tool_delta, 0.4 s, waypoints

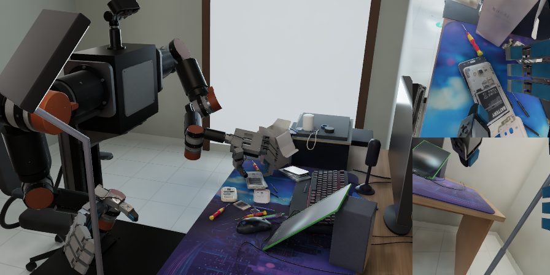R -240 650 1009, 88 36 -32, 43 -31 85, 141, tips -102 -34 149, -164 -200 127, -135 -219 125, -105 -237 123. L 190 702 1517, 3 93 38, 96 -13 25, 56, tips -101 60 139, -108 130 141, -81 146 139, -50 154 133. Camera 754, 0 34 94, 100 0 0

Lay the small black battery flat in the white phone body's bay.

Ri500500500 L497532481483491519503i500499500m500499500r500499500
